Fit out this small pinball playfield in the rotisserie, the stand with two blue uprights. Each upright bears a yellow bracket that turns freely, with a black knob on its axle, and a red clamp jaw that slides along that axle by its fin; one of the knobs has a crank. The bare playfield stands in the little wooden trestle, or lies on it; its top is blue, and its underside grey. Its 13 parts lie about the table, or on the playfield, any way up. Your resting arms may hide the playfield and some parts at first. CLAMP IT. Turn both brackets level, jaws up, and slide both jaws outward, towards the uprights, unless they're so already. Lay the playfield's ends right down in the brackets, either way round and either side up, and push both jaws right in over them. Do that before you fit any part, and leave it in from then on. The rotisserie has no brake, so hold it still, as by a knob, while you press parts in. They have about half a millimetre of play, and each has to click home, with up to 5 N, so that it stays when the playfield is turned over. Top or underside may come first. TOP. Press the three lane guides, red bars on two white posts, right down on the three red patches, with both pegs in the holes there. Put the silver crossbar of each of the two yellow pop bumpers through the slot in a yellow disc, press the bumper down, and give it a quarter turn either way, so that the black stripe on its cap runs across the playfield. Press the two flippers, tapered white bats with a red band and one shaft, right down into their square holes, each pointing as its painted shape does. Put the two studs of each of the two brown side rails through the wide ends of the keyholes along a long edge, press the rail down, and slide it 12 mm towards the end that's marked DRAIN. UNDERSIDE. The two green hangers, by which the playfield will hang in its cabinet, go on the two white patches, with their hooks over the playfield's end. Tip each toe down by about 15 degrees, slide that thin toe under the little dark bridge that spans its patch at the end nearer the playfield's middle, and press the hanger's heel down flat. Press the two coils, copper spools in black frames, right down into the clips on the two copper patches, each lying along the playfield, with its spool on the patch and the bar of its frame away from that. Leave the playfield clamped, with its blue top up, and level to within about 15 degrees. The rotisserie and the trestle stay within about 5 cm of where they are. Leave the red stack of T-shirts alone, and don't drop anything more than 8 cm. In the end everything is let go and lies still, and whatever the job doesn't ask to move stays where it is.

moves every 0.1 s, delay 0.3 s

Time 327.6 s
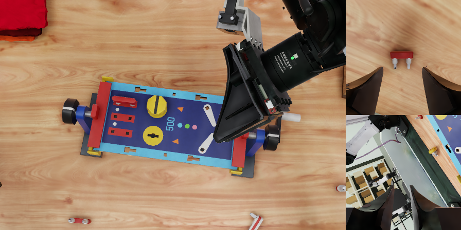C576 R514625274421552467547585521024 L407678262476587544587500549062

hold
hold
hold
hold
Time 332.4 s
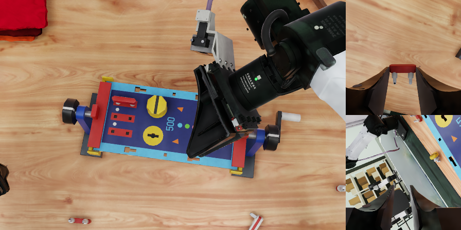C576 R506633270422553466549585518024 L423664265489581557595492529041

R498498500 L542470499506514494490
R499498501 L546466500507516494490
L544467500508514494490
R500498501 L542468500507513495490
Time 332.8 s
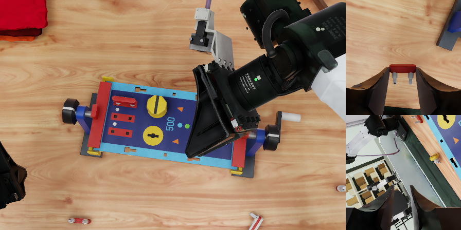C576 R505633270422553467549585520024 L434659264501580560598487516041

L543471500507513495490
L543472502508513494490
L542473504508513494490
L545474506509514493490
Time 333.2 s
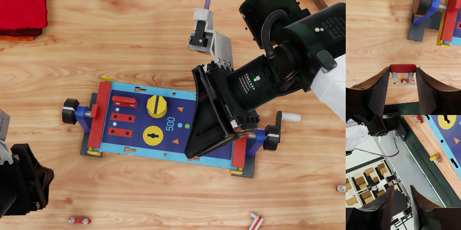C576 R505633270422553467549585520024 L447652263516575565598481498041

L548472508510514493490
L549471508511514492490
L551470508512515491490
L552469508512515490490
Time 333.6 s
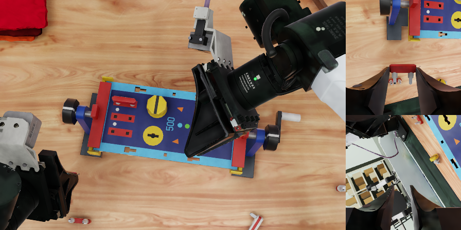C576 R505632270422553467548585521024 L461649262529571563596478480041

L550470508512515491490
L552467508513516490490
L553467507513517490490
L551468506512517490490
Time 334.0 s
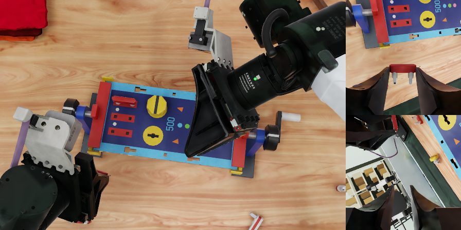C576 R505632270422553467548585521024 L474647263541567562591476467041

L541470504510515492490
L537470503510514492490
L534471502509513492490
L534473500509513492490
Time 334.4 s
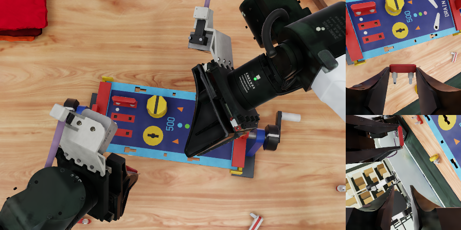C576 R505632270422553467548585521024 L483645264549562561586475456041

L532475500508512493490
L528475500507511494490
L526474500507510494490
L524475500507509494490
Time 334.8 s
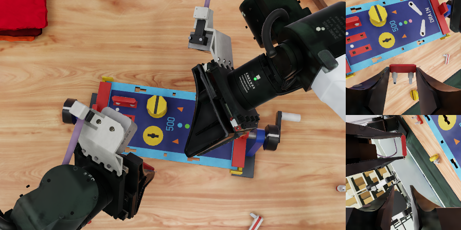C576 R505632270422553467548585521024 L490643265556558560582475448041

L524476499507509494490
L523477499506509494490
L522477499506509494490
L519477499505508495490
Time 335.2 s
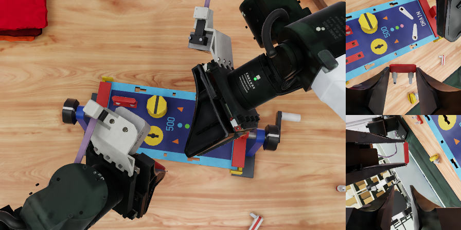C576 R505632270422553467549585521024 L493642265559556559579475445041

L516478499505507495490
L514478499505506495490
L513480498505506495490
L513481498504506496490
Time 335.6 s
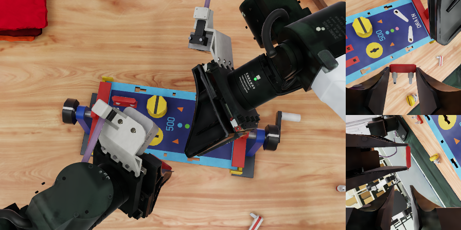C576 R505632270422553467549585521024 L495641266561555558578474443041

L511482498504505496490
L508487499503503497490
L504495500
hold
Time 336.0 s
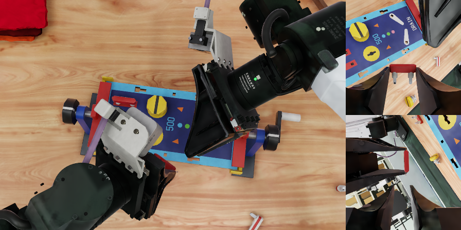C576 R505632270422553467549585521024 L498637265565551557574474439041

L499502500
L499502500
L499502500
L499502500
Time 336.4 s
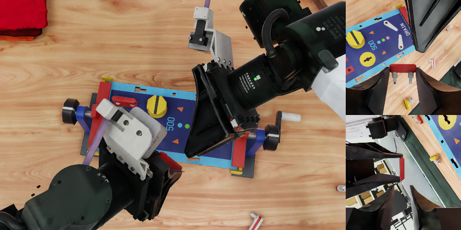C576 R505632270422553467549585521024 L499636265566550557573474437041

L499502500
L499502500
L499502500
L499502500
L499502500
R493505498500499500500 L499502500
R487508496501497500500
R487509496501497500500 L499502499
R486511497
R488514499
R491514501
R491515499
R492514499
